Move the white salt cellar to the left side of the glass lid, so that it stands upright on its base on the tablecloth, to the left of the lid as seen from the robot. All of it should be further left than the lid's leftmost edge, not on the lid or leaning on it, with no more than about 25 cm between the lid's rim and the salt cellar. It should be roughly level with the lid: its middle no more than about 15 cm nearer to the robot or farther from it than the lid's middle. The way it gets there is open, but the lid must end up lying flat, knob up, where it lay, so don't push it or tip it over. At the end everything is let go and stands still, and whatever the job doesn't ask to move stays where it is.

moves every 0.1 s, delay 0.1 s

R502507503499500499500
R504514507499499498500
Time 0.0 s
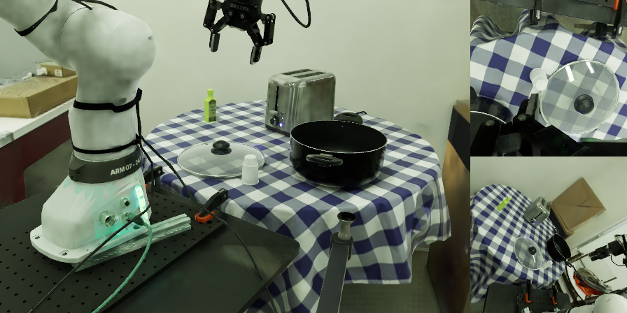C523 R496543468482598510412480543083e414459388

R508533515498498496500
R511549521497498495500
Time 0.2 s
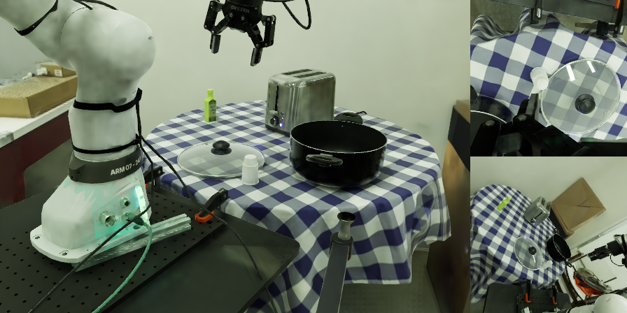C523 R497545470483598510412480543083e416458389

R514566526496497494500
R516578527494497493500
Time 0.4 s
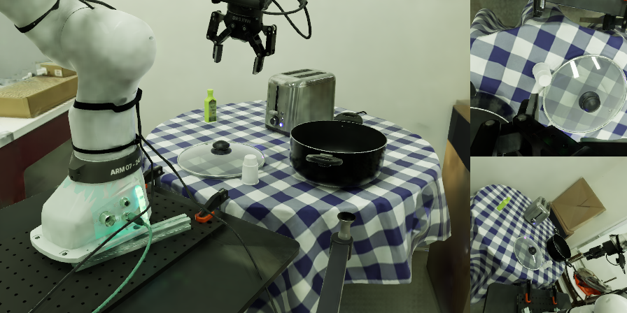C523 R499556475487599510410484541083e421454393

R517584527493497493500
R517587526493497493500
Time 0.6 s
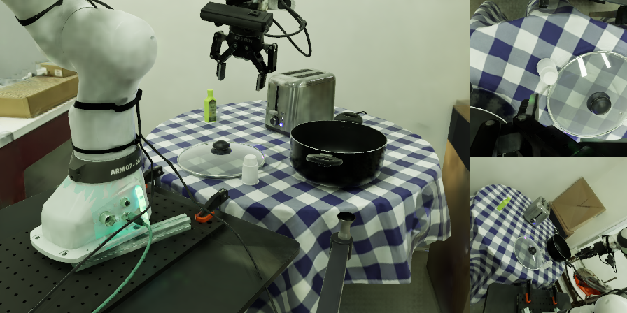C523 R501565478490599509409487540083e426450399

R516583523493497493500
R516579520493497494500
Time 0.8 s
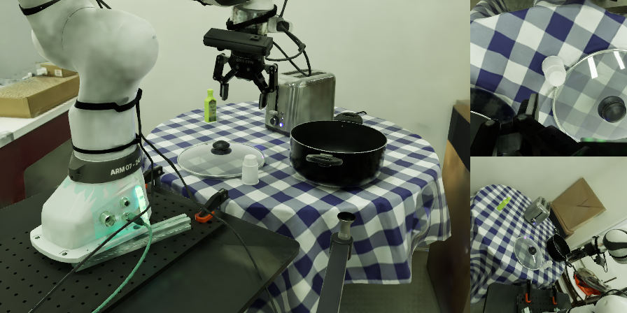C523 R503579482494600506408492539083e437446412

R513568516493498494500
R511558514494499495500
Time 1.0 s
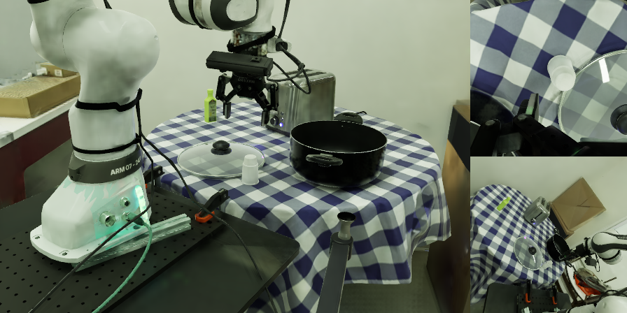C523 R504587484496600504408495538083e443445420

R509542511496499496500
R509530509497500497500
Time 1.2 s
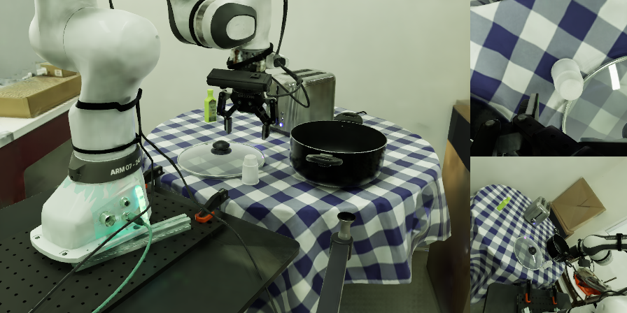C523 R505595485498600501407498537083e449445429

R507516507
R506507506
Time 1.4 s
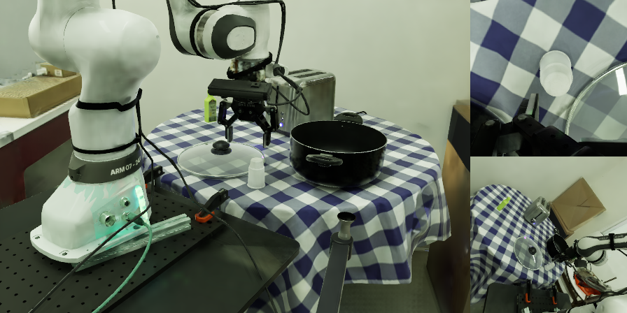C523 R506599485499600500407500537083e452446434

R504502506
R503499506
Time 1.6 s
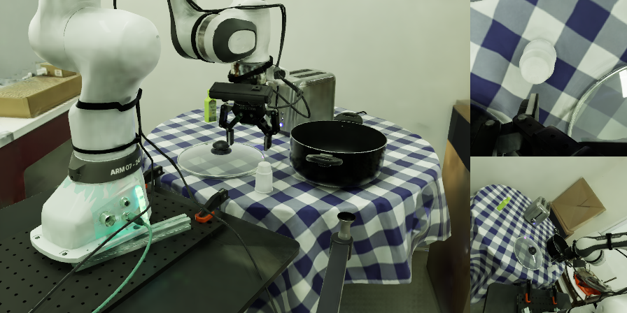C523 R506600485500600499407500537083e453446436

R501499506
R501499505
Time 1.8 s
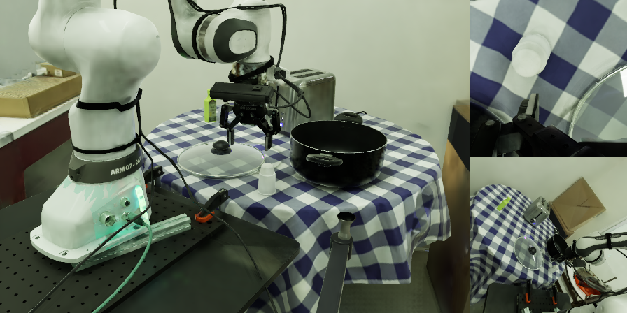C523 R507599486500600499407500537083e453446436

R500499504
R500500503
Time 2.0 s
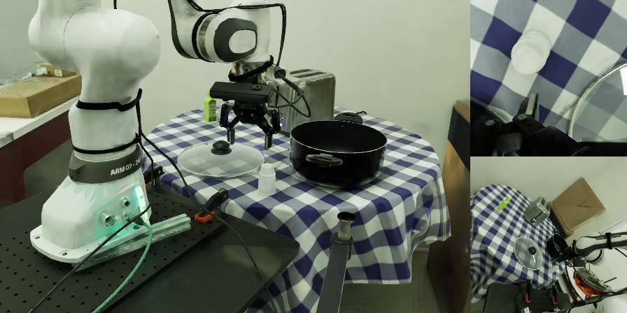C523 R507599486500600500407500537083e453446436

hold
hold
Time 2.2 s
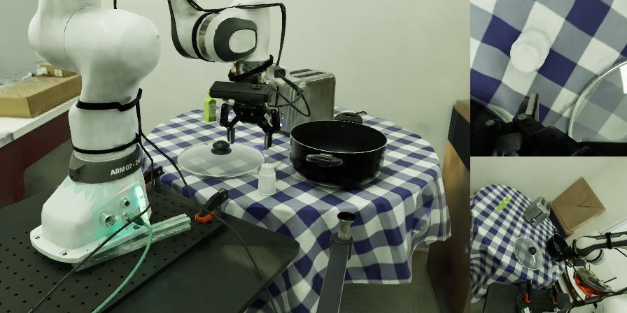C523 R507599487500600500407500537083e453446436

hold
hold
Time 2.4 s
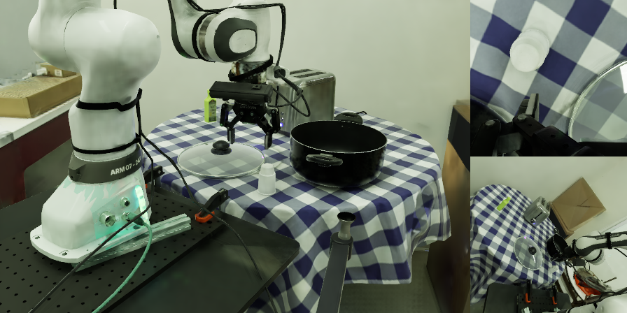C523 R507599487500600499407500538083e453446436

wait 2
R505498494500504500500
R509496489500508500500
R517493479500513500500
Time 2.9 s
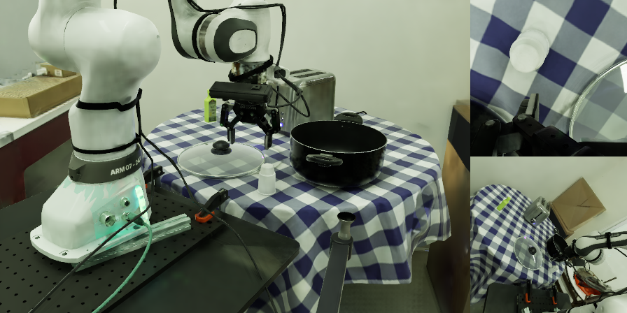C523 R507599487500600500408500540083e453446436

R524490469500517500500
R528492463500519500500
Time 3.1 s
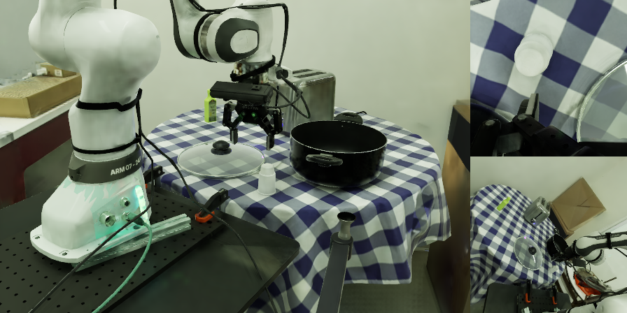C523 R511599483500600500413500550083e454446435

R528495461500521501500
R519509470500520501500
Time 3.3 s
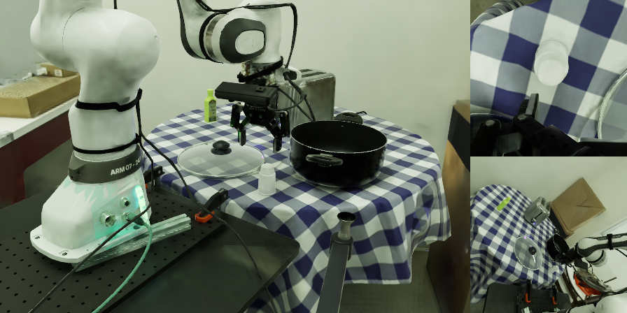C523 R515599479500600500417500556083e454446435

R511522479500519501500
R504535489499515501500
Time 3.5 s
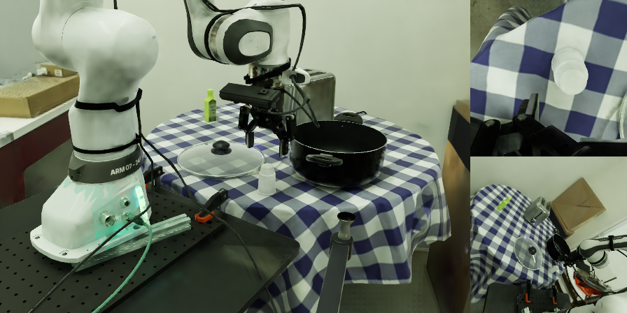C523 R517601475500600502425499567083e457447436

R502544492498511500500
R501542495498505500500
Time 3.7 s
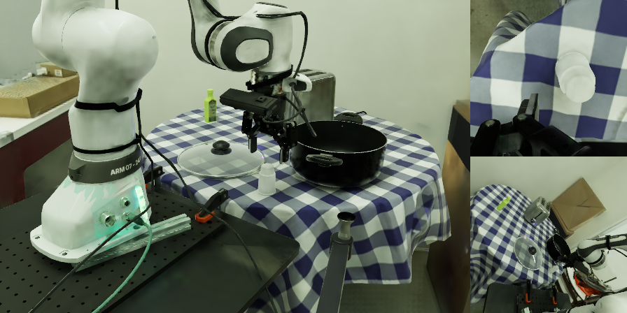C523 R516606475500600502430499572083e460449442

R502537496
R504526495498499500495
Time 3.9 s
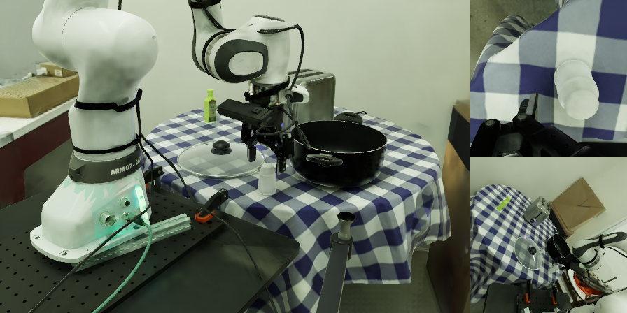C523 R516612475500600500431500573083e464451448

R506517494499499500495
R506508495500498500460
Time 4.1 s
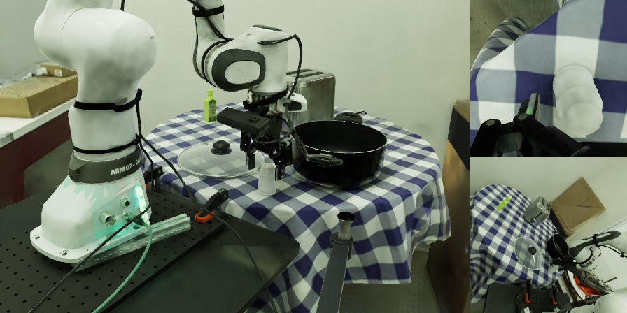C523 R516615475500600499432500573077e466453451

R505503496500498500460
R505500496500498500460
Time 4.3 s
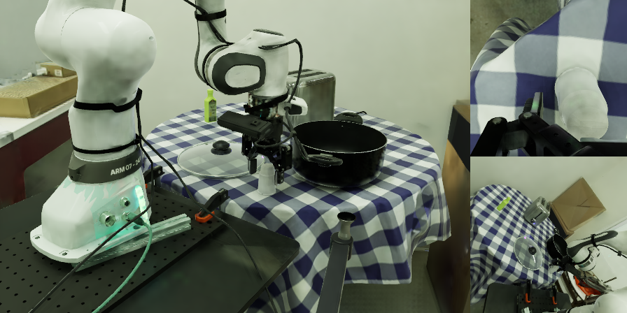C523 R516615475500600499432500573062e467453452

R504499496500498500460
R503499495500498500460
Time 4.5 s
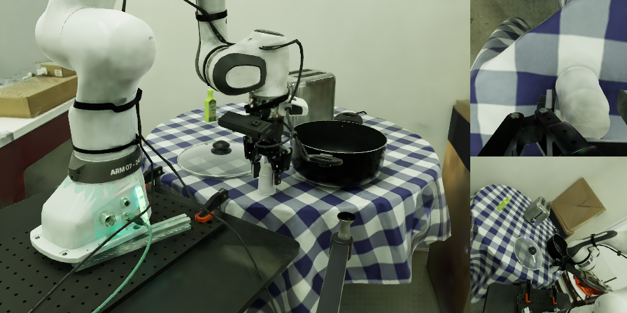C523 R517615475500600499431500573047e467454452

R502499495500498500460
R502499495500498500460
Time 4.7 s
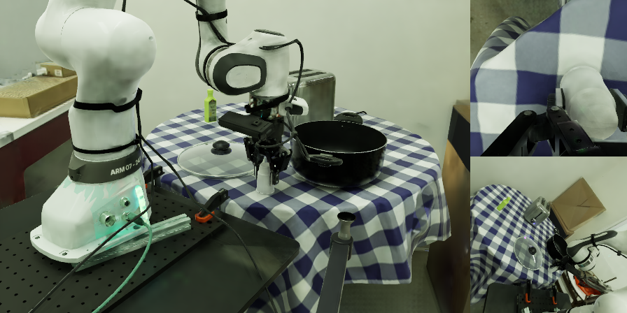C523 R517615475500600500431500572041e467454451

R502499495500499500460
R501499496500499500460
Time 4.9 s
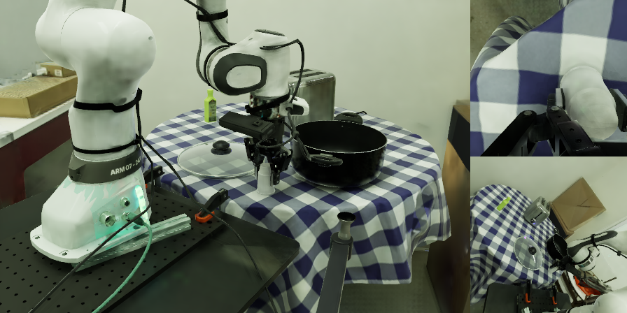C523 R517615474500600499430500572041e468454451

hold
hold
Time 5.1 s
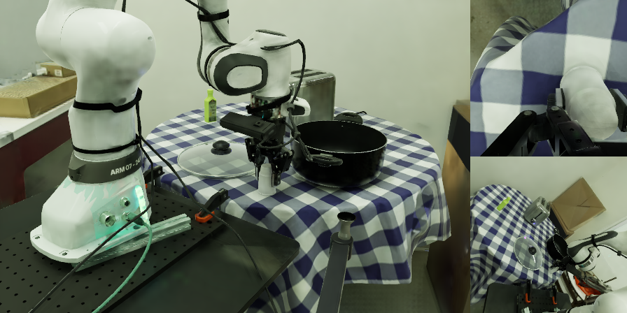C523 R518615474500600499430500572041e468454451

hold
hold
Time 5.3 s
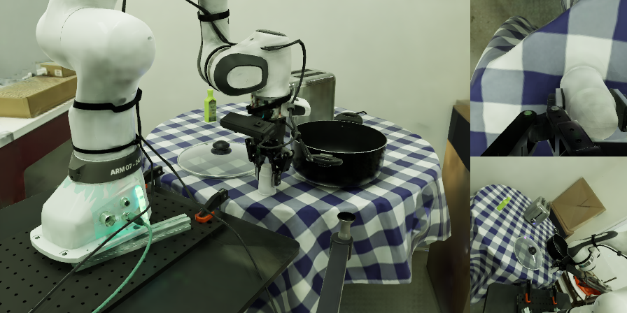C523 R518615474500600499430501571041e468454451

hold
hold
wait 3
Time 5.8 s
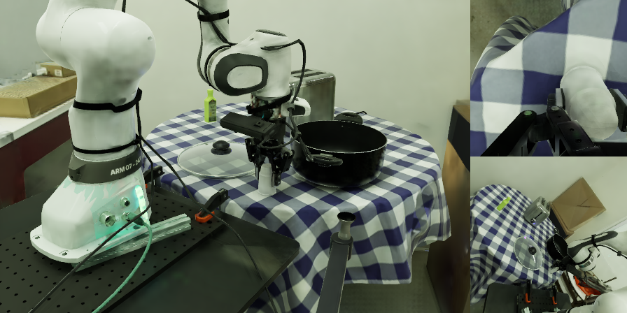C523 R518615474500600499430501571041e468454451

hold
R498493500
R497486500
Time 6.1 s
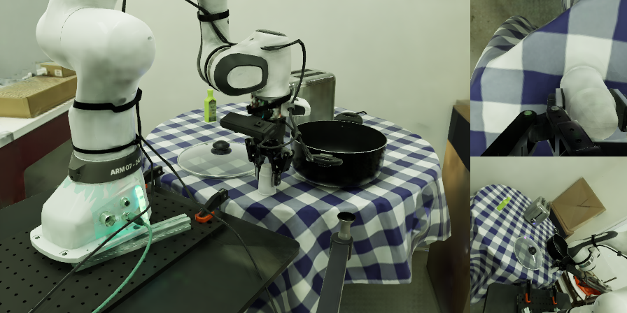C523 R518615474500600499429501571041e468453451

R484472503
R470460509
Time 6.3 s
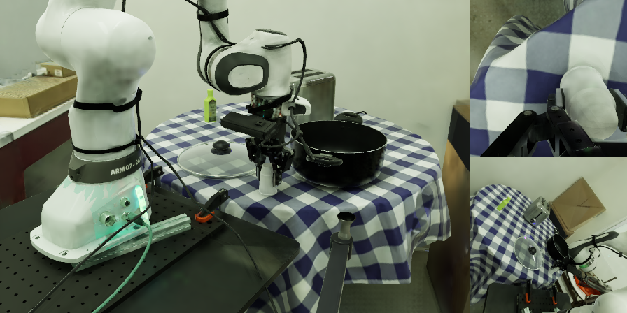C523 R518613473501600498429502570041e465452448

R447453524502502502490
R430450536503503502490
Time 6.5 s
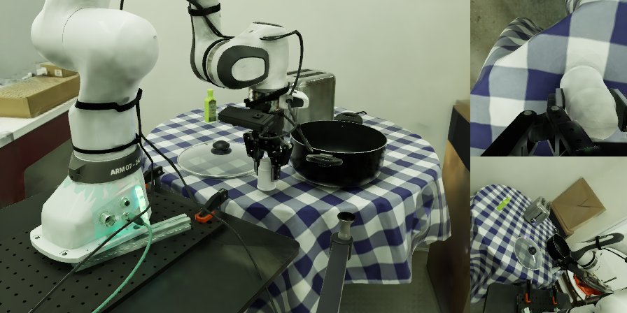C523 R511607476501600497429503570041e459448441

R421454547503503502490
R420458553503503501490
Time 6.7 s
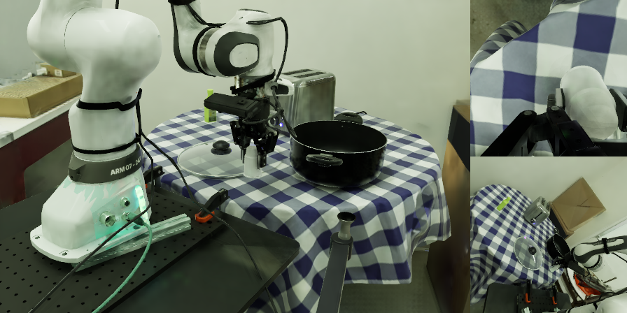C523 R500601483500600499429501570041e452446433

R423464559502503501490
R427469562
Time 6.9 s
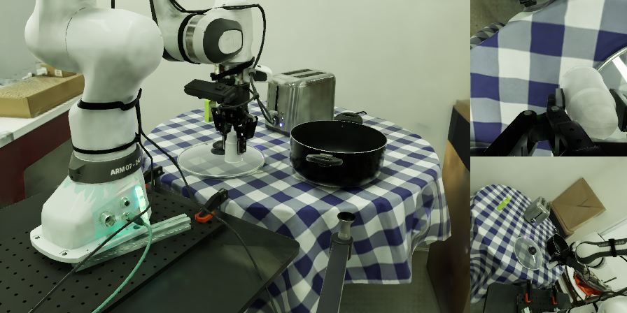C523 R492597489500600500429500570041e448445429

R431475566
R434479570
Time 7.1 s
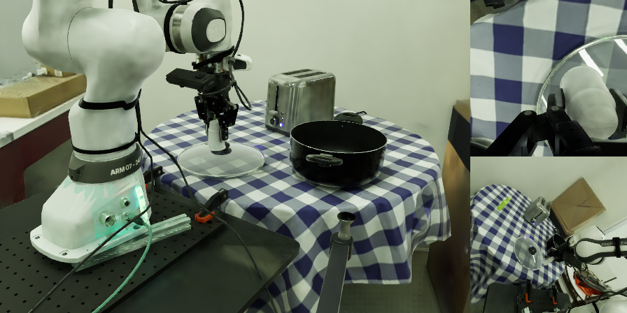C523 R481593498501600501429500570041e444444427

R439484575499503502490
R441488579498503502490
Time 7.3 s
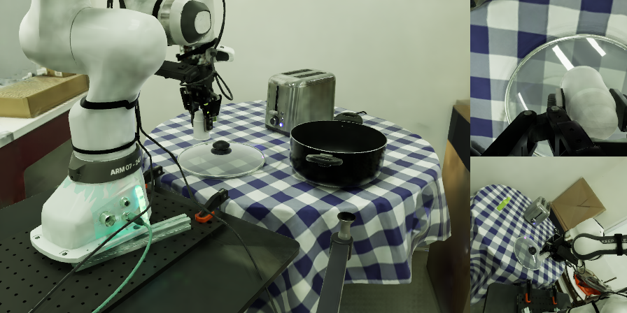C523 R470589511502600502429499570041e442444429

R445498584497503502490
R446507587497503502490
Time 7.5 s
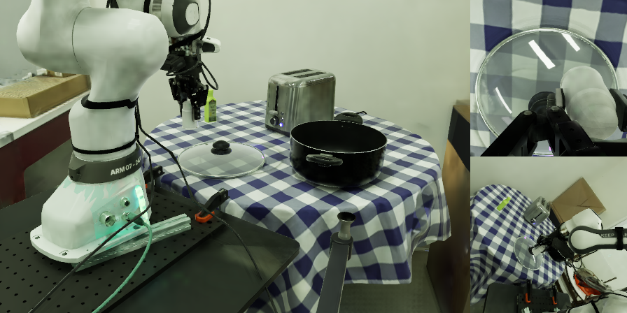C523 R463586522502600503429499570041e442445434

R451526587496503502490
R455541586496503503490
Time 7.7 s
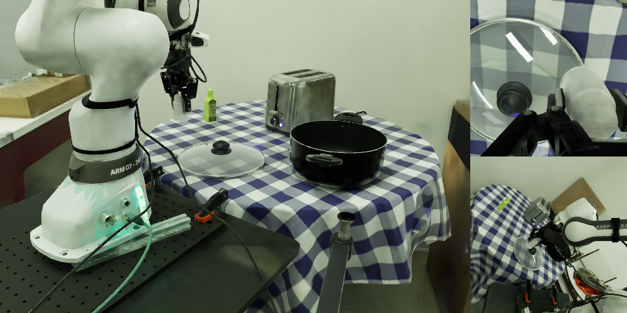C523 R457586531502600504429499570041e442446441

R467560569495502503490
R477573554496502503490
